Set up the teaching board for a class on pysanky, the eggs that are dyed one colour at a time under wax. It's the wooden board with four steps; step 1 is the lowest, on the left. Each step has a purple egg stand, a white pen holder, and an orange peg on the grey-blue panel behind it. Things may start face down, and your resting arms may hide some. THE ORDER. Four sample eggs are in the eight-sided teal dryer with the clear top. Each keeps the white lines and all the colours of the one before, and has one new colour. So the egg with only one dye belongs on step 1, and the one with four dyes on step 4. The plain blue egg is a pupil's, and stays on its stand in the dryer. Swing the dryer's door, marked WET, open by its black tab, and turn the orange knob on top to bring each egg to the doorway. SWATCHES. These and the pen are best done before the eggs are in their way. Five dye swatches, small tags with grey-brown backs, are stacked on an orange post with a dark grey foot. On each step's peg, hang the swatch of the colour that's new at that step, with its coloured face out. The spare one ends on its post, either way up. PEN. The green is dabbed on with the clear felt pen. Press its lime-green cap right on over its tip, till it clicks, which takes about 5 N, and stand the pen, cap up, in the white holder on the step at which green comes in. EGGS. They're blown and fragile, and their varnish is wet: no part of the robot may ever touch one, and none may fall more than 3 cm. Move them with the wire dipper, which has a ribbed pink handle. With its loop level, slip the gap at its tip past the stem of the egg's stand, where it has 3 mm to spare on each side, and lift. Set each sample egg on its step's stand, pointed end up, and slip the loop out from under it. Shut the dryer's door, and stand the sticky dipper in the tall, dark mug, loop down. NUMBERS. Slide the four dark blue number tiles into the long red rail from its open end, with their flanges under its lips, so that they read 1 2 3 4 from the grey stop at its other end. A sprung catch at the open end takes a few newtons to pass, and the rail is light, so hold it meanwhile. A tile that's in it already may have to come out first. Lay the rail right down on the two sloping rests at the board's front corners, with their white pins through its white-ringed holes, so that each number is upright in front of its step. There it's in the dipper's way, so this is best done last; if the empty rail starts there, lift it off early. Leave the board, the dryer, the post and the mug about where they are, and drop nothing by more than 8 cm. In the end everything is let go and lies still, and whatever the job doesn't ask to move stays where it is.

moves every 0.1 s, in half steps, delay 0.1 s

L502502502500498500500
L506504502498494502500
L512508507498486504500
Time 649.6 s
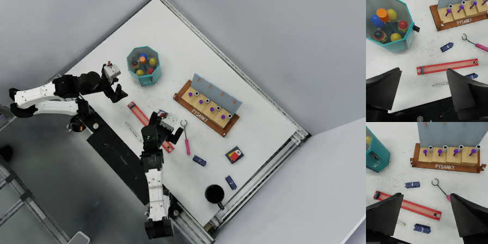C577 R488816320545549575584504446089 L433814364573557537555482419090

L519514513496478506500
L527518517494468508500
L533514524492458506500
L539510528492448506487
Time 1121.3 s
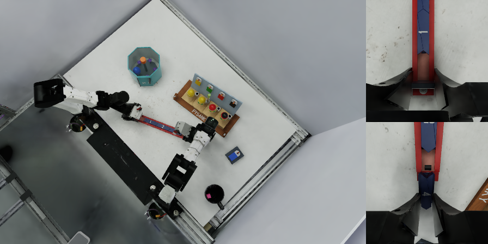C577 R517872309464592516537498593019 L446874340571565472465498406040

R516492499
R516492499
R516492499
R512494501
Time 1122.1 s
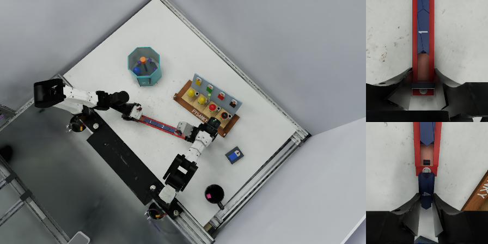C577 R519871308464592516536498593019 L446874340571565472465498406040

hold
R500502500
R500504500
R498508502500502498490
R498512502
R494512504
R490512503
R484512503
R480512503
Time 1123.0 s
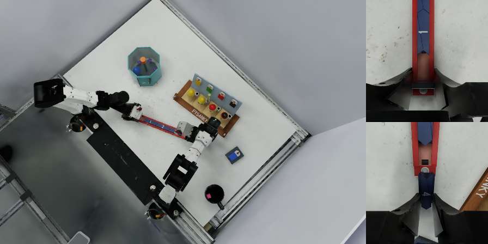C577 R520871309465592517536497593019 L446874340571565472465498406040

R478510503
R480508505
R484506503
R488504501
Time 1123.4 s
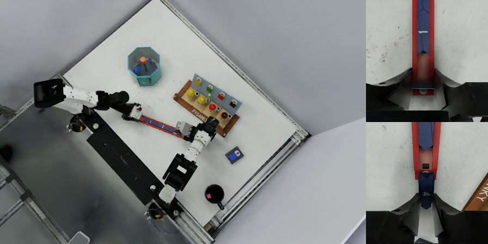C577 R518872309465592517536497593019 L446874340571565472465498406040

R490504499
R490504499
R490504499
R492504500
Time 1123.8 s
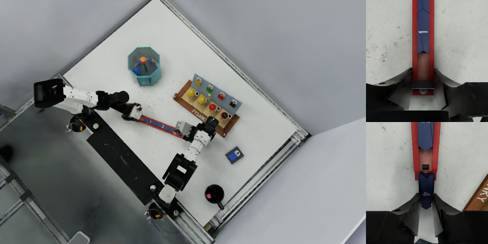C577 R518872309464592517537498593019 L446874340571565472465498406040

R496500502
R496500502
R496500502
hold
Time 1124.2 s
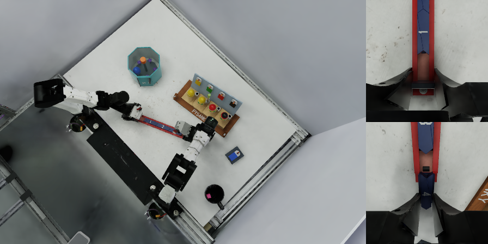C577 R517873309465592517538498592019 L446874340571565472465498406040

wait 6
R498500500
R496500502
R492500504
R488500505
R482500507
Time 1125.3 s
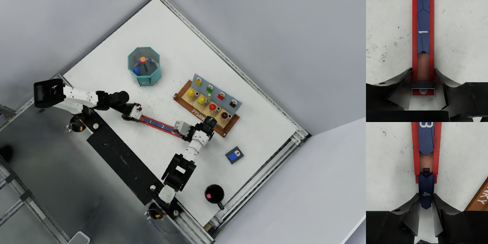C577 R516873310465592517537497593019 L446874340571565472465498406040

R478502509
R469502512
R463502514
R461502514
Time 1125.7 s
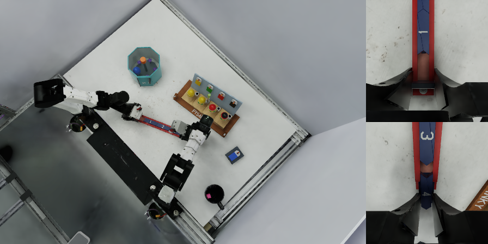C577 R513873311466593516536497593019 L446874340571565472465498406040

R461504516
R459502516
R455502518500504504490
R453502518500504504490
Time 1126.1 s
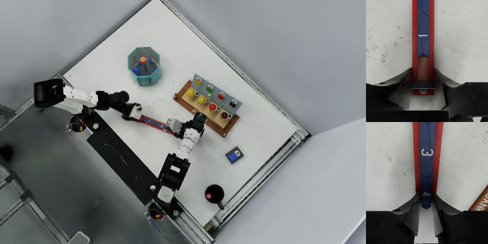C577 R507873314467593516535497593019 L446874340571565472465498406040

R451502520500504504490
R457500518500506504490
R461500516500506504490
R469500512500504504490
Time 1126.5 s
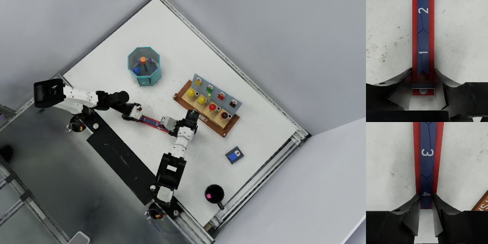C577 R500873316468593516535496594019 L446874340571565472465498406040

R473498511500504504490
R482496509
R477496511
R473496513
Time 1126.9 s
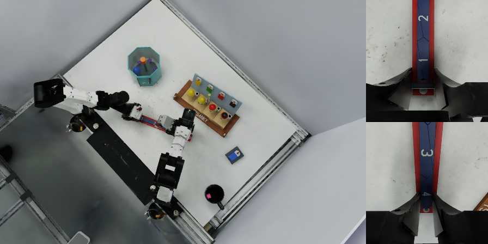C577 R498873317468594516536497593019 L446874340571565472465498406040

R467494514
R467494516502502506490
R465494516502500508490
R465494516503500510490
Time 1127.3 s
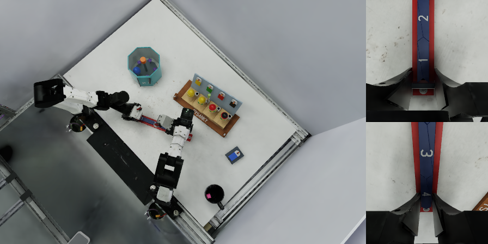C577 R498873317472595515537497593019 L446874340571565472465498406040

R465494516503500512490
R465494516503500512490
R465494516503500512490
R465492516503500514490
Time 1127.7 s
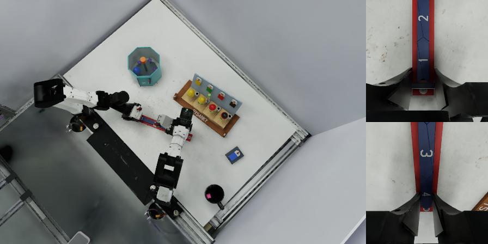C577 R498873317473595514537497593019 L446874340571565472465498406040

R465492516505500514490
R465492516505500514490
R465492516505500514490
R467494514503500512490
R471494513503500512490
R477496511503500510490
R484496507502500508490
R488498505502500504490
R494498504 L500502500
R496498502500500502490 L500502500500500500519
R500500502500500500490 L500502500500500500519
R500500500500500500516 L500500500500500500518
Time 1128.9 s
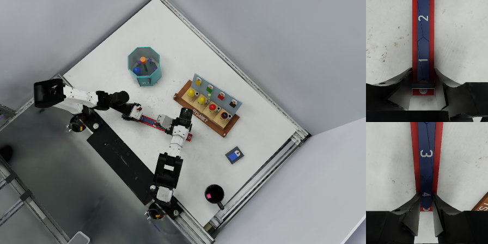C577 R498873317474595514537497593019 L446874340571565473465499406048

R502500500500502500516
R504500500500502500515 L496502498
R506498500 L496502498
R504498500 L496502498
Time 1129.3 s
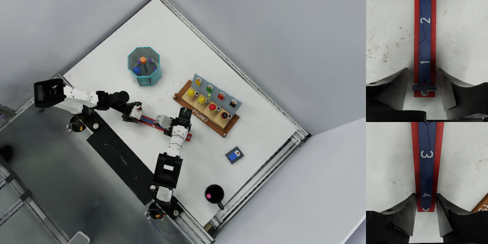C577 R497873318474595514536496593034 L447874341571565473466499406057

R506498500 L496502498
R504498500 L496502498
R508494498 L496502498
R510490497 L498502498
R516480495 L498502498
R520470493 L496502498
R510456499 L496498498
R504444508502500496500 L494494500
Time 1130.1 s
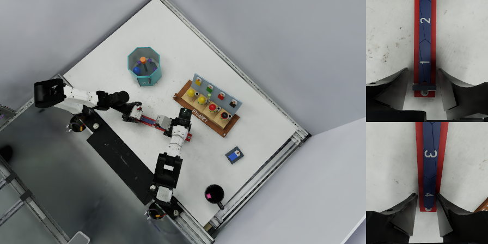C577 R497873316473596512537499593034 L447874341571565473466499406057

R479434525504500494513 L488480501
R456432534503500490513 L482468505
R434444539501500490530 L477452511
R426456538499502488522 L481436517
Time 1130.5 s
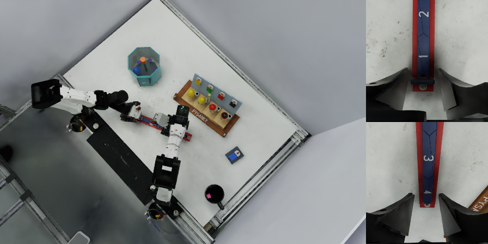C577 R492866319473596512536499593049 L443873341569567473466498406057

R438470533497506488515 L487432519500502494500
R450484531497508488500 L487420525500504494500
R458496532495508488500 L482412529500506494500
R465508528495508488500 L478412531500506494500
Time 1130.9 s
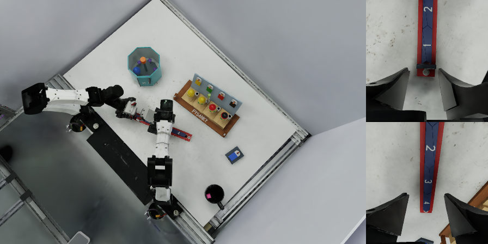C577 R479861323476596511534497594068 L439866345569567475467498405057

R475512525495508490500 L472410533500508494500
R485512521499506490500 L468418528498508496500
R495508524500506492500 L469426524498510496500
R499506524502506492500 L477438513498510494500
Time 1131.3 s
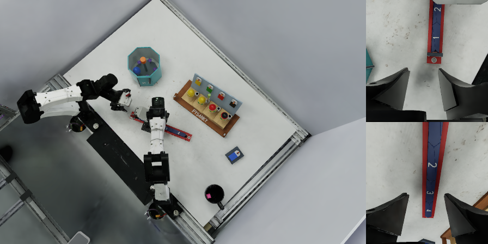C577 R473863325478597508535500594068 L434856353570567476469498405057

R503506526502504492500 L484446507498512494500
R505506526504502492500 L490448505500510492500
R507504526504502494500 L495446510501508490500
R509504524506502494500 L499448510503508490500
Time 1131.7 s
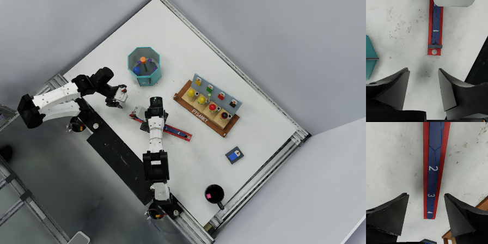C577 R472865325479598507536501593068 L430851355568568474468496405057

R509504524506502494500 L502454508503508490500
R509504524506500494500 L504458506503506490500
R509504522504500494500 L506460506501506490500
R509504520504500494500 L506458508501504490500
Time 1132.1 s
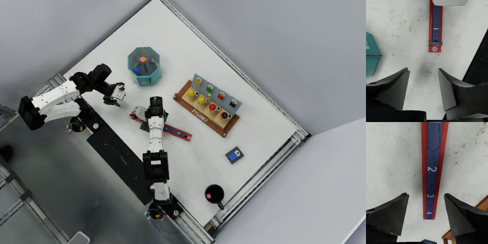C577 R472865325479598507537501593068 L428848356568568473467496406057

R509504520504500494500 L507456510503504490500
R509504520504500494500 L510460507503504488500
R507502520504500494500 L512464503503504488500
R505498516504500496500 L512468503503504490500
